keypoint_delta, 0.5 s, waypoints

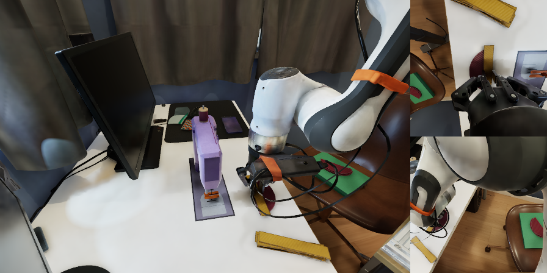R 148 437 365, 1 100 0, -99 1 -13, 25. Camera 460, -1 55 83, 100 2 0

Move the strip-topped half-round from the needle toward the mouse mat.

R504502501552500506448500493
